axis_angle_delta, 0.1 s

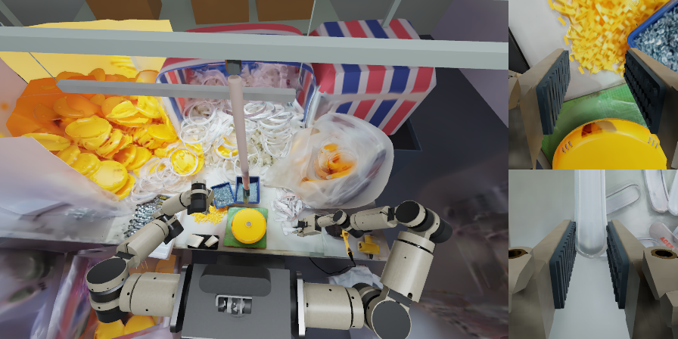R 311 -236 91, 3 41 -91, 100 -9 -1, 18. L 380 211 152, 1 5 -100, 94 -34 0, 34. Camera 33 -43 1219, 48 3 -88, 6 -100 0

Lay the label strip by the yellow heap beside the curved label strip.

right position: 0.8 -5.8 -1.1; rotation: -0.42 -0.05 0.90 3.2; gripper: 1.3
left position: -0.1 -0.1 0.0; rotation: -0.48 0.39 -0.78 0.1; gripper: 3.5
